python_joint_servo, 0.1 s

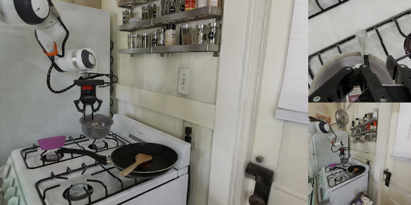R joints 37 26 1 -98 -10 106 -22, 478 330 176, -15 -30 -94, -90 43 0, 32. Camera 77 -629 456, 64 75 -19, 76 -65 4
arm.servo_j([0.654, 0.457, 0.017, -1.714, -0.173, 1.851, -0.390])
arm.gripper.move(0.032)

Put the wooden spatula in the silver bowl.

arm.servo_j([0.631, 0.330, 0.016, -1.768, -0.157, 1.807, -0.415])
arm.gripper.move(0.046)
